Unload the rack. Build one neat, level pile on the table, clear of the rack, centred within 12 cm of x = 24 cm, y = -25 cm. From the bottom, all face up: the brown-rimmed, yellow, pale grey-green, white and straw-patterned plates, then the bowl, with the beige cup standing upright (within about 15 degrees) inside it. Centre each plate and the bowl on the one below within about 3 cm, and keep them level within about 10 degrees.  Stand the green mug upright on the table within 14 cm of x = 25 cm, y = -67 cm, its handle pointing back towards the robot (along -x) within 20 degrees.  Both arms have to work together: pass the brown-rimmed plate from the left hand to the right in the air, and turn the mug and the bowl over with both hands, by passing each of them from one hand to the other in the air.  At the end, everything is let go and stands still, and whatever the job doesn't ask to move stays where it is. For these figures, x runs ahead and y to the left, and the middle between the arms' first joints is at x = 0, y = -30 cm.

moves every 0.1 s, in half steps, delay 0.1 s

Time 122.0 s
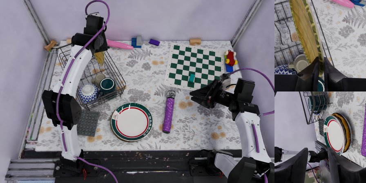C560 R563692357427535559535593487036 L464683418501567574598485513005

L502482499506500499495
L502492504
L501502508
L502506510
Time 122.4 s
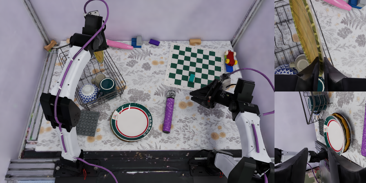C560 R563692357427535559535593487036 L464680416501564576598485512005

L502506510
L503508507
L503508507
L502508505
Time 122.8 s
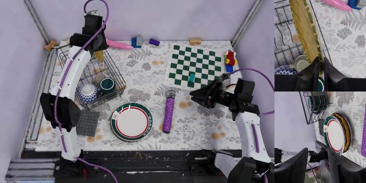C560 R563692357427535559535593487036 L464679417501564577598484512005

L502510505
L502510504
L502508504
L501504502
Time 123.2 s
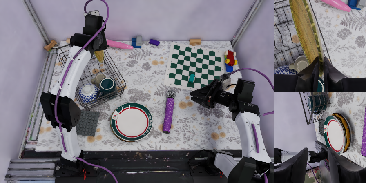C560 R563692357427535559535593487036 L464680417501564577598484512005

hold
L500496500
L499494498
L500494500
L500494500
L500494500
L499494498
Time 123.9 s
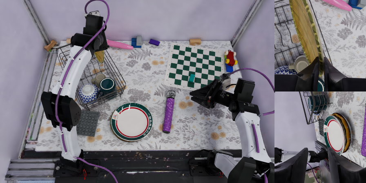C560 R563692357427535559535593487036 L464681418501564576598485512005

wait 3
L509500476501506506495
L522500455502512514495
L532502429502520523495
L538494411505524531495
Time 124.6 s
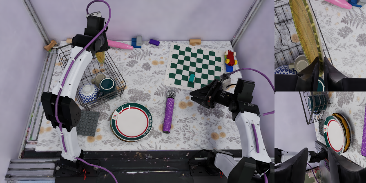C560 R563692357427535559535593487036 L466682415501565576599488509005

L531480416510522528495
L522478420514520531495
L516486423514518533495
L512496427510516533495
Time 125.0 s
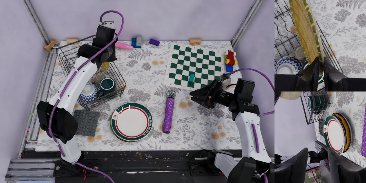C560 R563692357427535559535593487036 L474681402504564577600500495005

L515504424508518534495
L516504423509518535495
L511508425508516534495
L512508423509518535495
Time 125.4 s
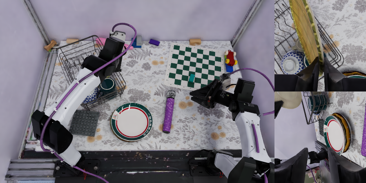C560 R563692357427535559535593487036 L480681390505562578597514482005

L509510422509518535495
L503514427509514535495
L504518424510514537495
L504522424508514538495
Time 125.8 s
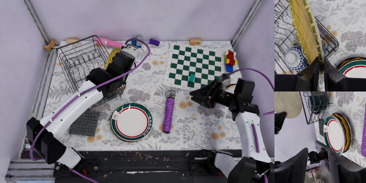C560 R563692357427535559535593487036 L486682377507560579591528470005

L500526430508512538495
L499530428508514538495
L493536424508514542495
L485536432507512541495
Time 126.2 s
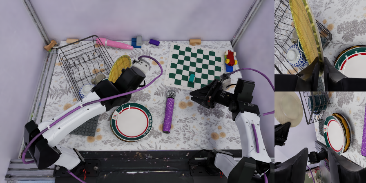C560 R563692357427535559535593487036 L492684366510558581583540461005

L486540429508512542495
L483546431509512546495
L477546438509510544495
L476552436509512546495
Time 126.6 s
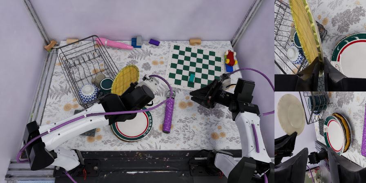C560 R563692357427535559535593487036 L497689354513557581571552453005

L473552438510514548495
L469546448511510545495
L470552447513514549495
L469558450514514553495
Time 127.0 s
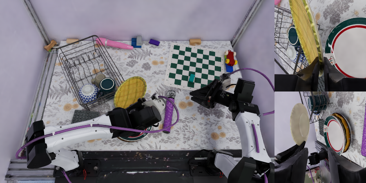C560 R563692357427535559535593487036 L500695344515557581557561446005

L464554463515510548495
L466564463514514553495
L463570466518516556495
L461556476517512549495
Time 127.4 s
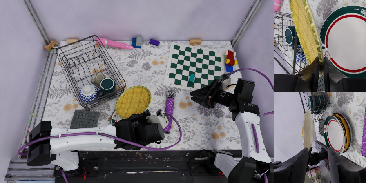C560 R563692357427535559535593487036 L502702336516557581542570442005

L467564475518516551495
L467562484519516548495
L465552489521514543495
L462554493519514544495
